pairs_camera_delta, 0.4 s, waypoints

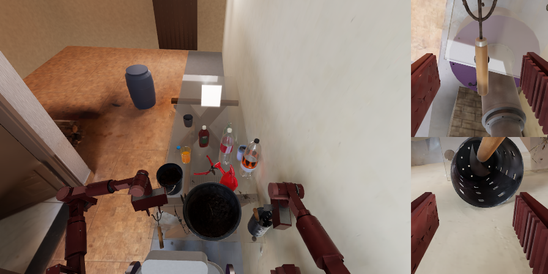R 306 356 866, -2 59 81, 12 -80 58, 45. L -273 400 995, 1 79 61, 96 -18 22, 49. Camera 1160, 3 -68 -73

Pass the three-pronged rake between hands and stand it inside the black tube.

R: position x=-1 y=+0 z=+1 rotation rx=-0.2 ry=+0.1 rz=+0.0 grip=-1 | L: position x=+11 y=+101 z=+57 rotation rx=+0.0 ry=-0.1 rz=+0.0 grip=+1
